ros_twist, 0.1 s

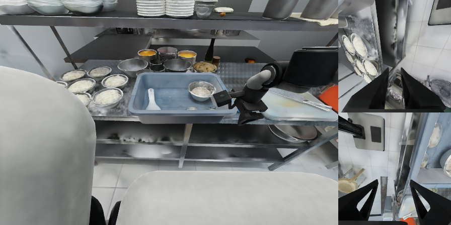R 364 -188 188, 8 1 -100, 99 10 8, 75. L 286 410 153, 50 0 -87, -87 0 -50, 28. Base. Camera 64 60 506, 70 0 -72, 1 -100 1

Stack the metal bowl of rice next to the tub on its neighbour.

right_twist: {linear: {x: 0.000, y: 0.000, z: 0.000}, angular: {x: 0.00, y: 0.00, z: 0.00}}
right_gripper: {position: 0.075}
left_twist: {linear: {x: 0.000, y: 0.000, z: 0.000}, angular: {x: 0.00, y: 0.00, z: 0.00}}
left_gripper: {position: 0.028}
cmd_vel: {linear: {x: 0.050, y: -0.003}, angular: {z: 0.00}}
